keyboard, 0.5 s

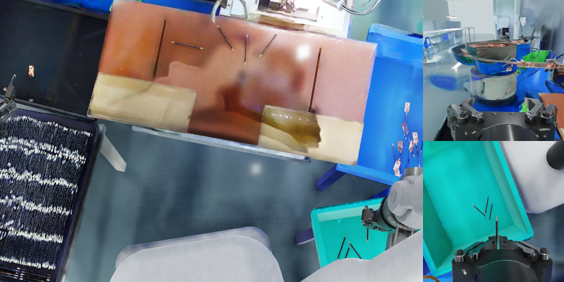R 363 1224 116, -2 100 -5, -98 -1 21, 4. L -439 983 393, 11 27 96, 99 1 -11, 88. Camera 1136, 0 97 25, 100 0 0

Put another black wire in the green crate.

R> d7 f65 s21 k4 e3 x4
